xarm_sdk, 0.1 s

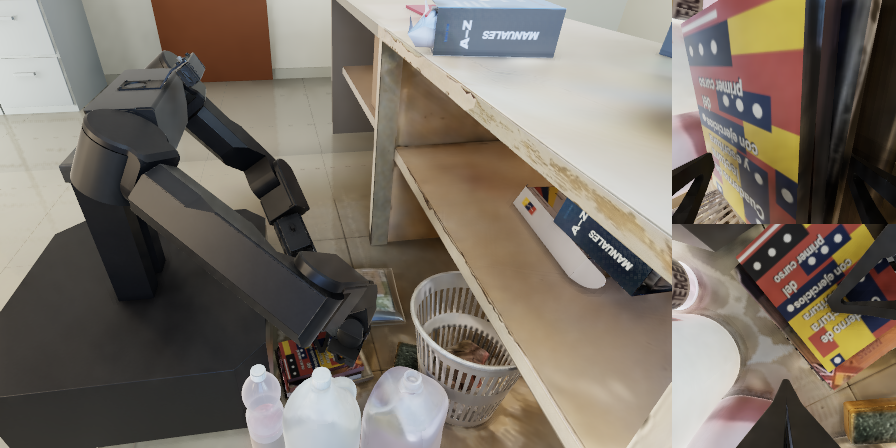R 351 -229 -241, -23 10 -97, 50 87 -2, 0. L 310 -113 -321, 0 -66 -75, -12 75 -66, 100. Camera 252 -850 573, 12 82 -56, 99 -14 0
right.set_servo_cartesian([350.5, -228.7, -240.7, -178.6, -14.3, 149.7])
right.set_gripper_position(0)
left.set_servo_cartesian([310.2, -112.7, -320.8, -138.9, -4.5, -174.6])
left.set_gripper_position(850)

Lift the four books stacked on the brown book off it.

right.set_servo_cartesian([350.5, -228.7, -240.7, -178.7, -14.4, 149.8])
left.set_servo_cartesian([309.0, -116.8, -317.9, -138.5, -4.7, -174.8])
